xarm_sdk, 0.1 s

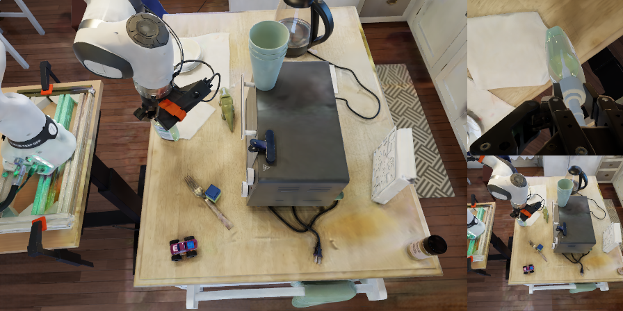R 376 -5 145, -18 19 -97, -71 -71 0, 28. Camera 562 -500 832, 1 45 -89, 100 -8 -2
arm.set_servo_cartesian([375.7, -5.3, 144.5, -179.8, 15.1, -45.0])
arm.set_gripper_position(266)

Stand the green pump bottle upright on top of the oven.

arm.set_servo_cartesian([402.1, -16.8, 213.2, -180.3, 15.0, -55.4])
arm.set_gripper_position(4)
